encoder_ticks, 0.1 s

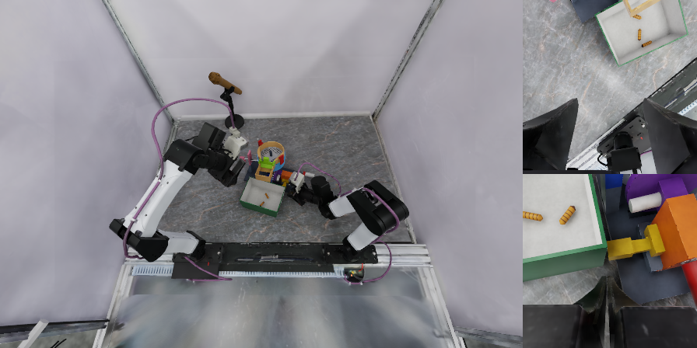R joints 30 92 18 45 -25 -14, 257 -75 33, 46 77 -44, 86 -51 1, 2. L joints -32 75 91 -76 6 11, 220 155 283, 36 -35 -87, -69 -72 0, 70. Camera -173 0 971, 50 5 -87, 1 -100 -5
2393,3096,2250,2558,1763,1885,2,1686,2903,3083,1184,2112,2169,70

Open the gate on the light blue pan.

2392,3093,2247,2567,1758,1884,1,1686,2903,3083,1184,2112,2169,71
